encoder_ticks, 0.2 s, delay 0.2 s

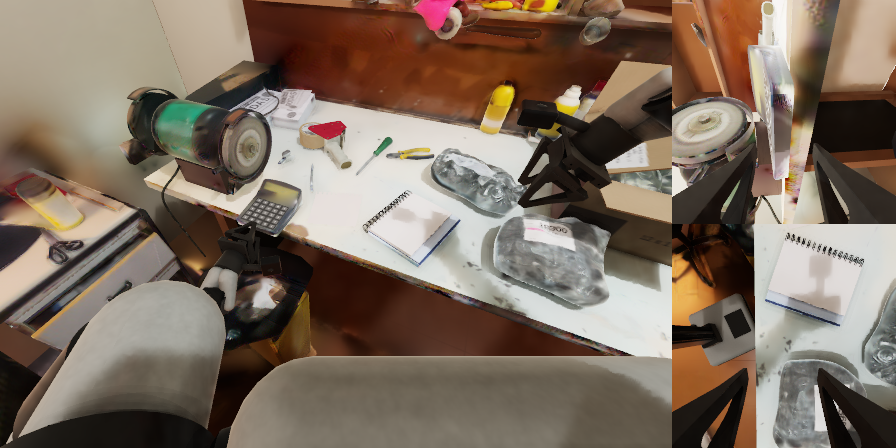R joints -56 98 -44 -132 45 38 -54, 418 -251 232, 18 38 -91, 91 -42 0, 61. L joints 20 50 -3 -111 -55 -3 13, 529 271 7, 97 -24 -9, -9 2 -100, 50. Torso joints 702. Base. Camera 63 60 517, 70 0 -72, 0 -100 0
1410,3161,1547,543,2555,2481,1433,61,2276,2613,2017,783,1427,2009,2192,50,702,0,0,2048

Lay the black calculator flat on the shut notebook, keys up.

1410,3161,1547,543,2555,2481,1433,62,2267,2551,2050,801,1384,1966,2161,50,702,0,0,2048
